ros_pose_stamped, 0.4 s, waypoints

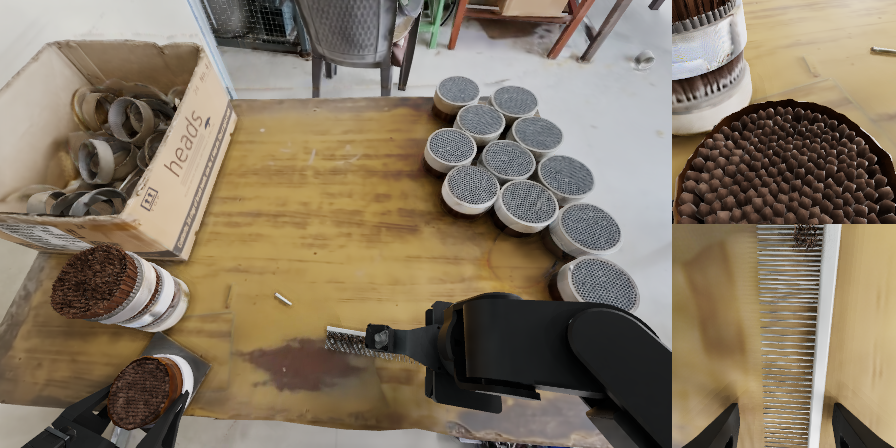R 470 -139 13, -2 5 -100, 100 -9 -3, 49. L 410 232 23, 89 -23 -39, -26 -97 -1, 75. Camera 444 -28 443, 46 8 -89, 6 -100 -6
right_pose: {position: {x: 0.4698, y: -0.1393, z: 0.0129}, orientation: {x: -0.738, y: -0.674, z: -0.008, w: 0.024}}
right_gripper: {position: 0.0486}
left_pose: {position: {x: 0.4098, y: 0.2316, z: 0.0227}, orientation: {x: 0.827, y: -0.113, z: 0.547, w: 0.067}}
left_gripper: {position: 0.0751}

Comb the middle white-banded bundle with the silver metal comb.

right_pose: {position: {x: 0.4608, y: -0.1558, z: 0.0774}, orientation: {x: -0.737, y: -0.676, z: -0.010, w: 0.025}}
right_gripper: {position: 0.0502}
left_pose: {position: {x: 0.4108, y: 0.2293, z: 0.0201}, orientation: {x: 0.827, y: -0.113, z: 0.547, w: 0.067}}
left_gripper: {position: 0.0596}
